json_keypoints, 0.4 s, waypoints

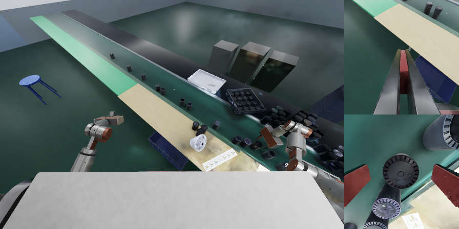R 422 -759 98, 0 -8 -100, -100 -7 0, 84. L 556 421 294, 74 1 -68, 3 -100 2, 0. Base. Camera 62 2 1005, 59 0 -81, 0 -100 0
{"right": {"points": [421.3, -750.0, 218.1, 473.6, -755.8, 98.5, 370.2, -762.5, 98.5]}, "left": {"points": [467.6, 420.6, 375.4, 556.3, 411.3, 294.5, 555.7, 431.2, 294.0]}, "base": [0.0, 0.0, 0.000]}

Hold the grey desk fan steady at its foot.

{"right": {"points": [420.8, -749.4, 231.9, 446.0, -757.0, 112.2, 396.7, -760.2, 112.2]}, "left": {"points": [467.7, 420.7, 375.3, 556.2, 411.3, 294.3, 555.6, 431.3, 293.8]}, "base": [0.0, 0.0, -0.001]}
